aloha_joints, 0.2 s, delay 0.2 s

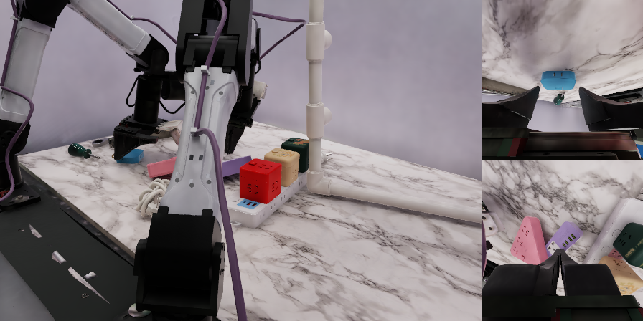R joints 39 138 127 -56 -5 11, 396 53 75, 23 33 -92, 51 -85 -17, 0. L joints -8 111 71 -58 -6 41, 287 315 25, -13 14 -98, -75 -66 1, 87. Camera -208 -612 369, 65 68 -34, 73 -69 0
[-0.131, 1.939, 1.244, -1.017, -0.105, 0.720, 1.00, 0.689, 2.408, 2.220, -0.977, -0.094, 0.197, 0.00]

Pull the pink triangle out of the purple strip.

[-0.067, 1.984, 1.484, -1.265, 0.110, 0.713, 1.00, 0.688, 2.390, 2.122, -0.899, -0.091, 0.195, 0.00]
